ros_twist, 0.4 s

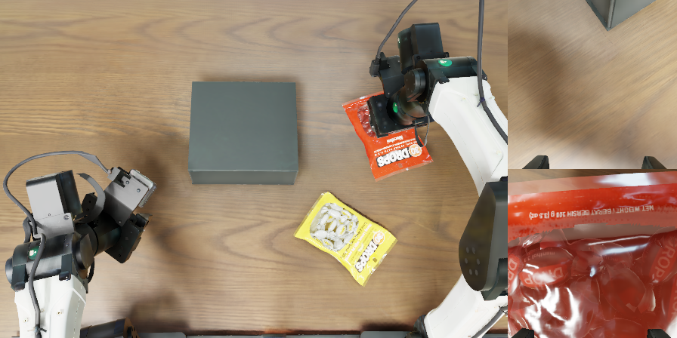R 403 -210 100, 20 6 -98, 25 -97 -1, 45. L 224 227 126, 47 -33 -82, -57 -82 0, 39. Camera 34 47 903, 33 -2 -95, -1 -100 2

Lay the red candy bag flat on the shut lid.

right_twist: {linear: {x: 0.001, y: 0.002, z: 0.003}, angular: {x: 0.00, y: 0.00, z: -0.01}}
right_gripper: {position: 0.000}
left_twist: {linear: {x: 0.000, y: 0.000, z: 0.000}, angular: {x: 0.00, y: 0.00, z: 0.00}}
left_gripper: {position: 0.040}
